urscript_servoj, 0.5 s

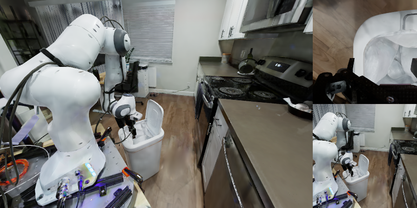R joints 42 55 4 -131 29 185 24, 320 271 -254, -3 -1 -100, 16 99 -2, 87. Camera 35 -416 401, 54 70 -46, 79 -61 0
servoj([0.7252, 0.9587, 0.0633, -2.2914, 0.5031, 3.2359, 0.4232])
rq_move(1)

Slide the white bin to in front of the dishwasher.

servoj([0.6737, 0.9779, 0.0866, -2.3068, 0.4694, 3.3069, 0.3825])
rq_move(0)
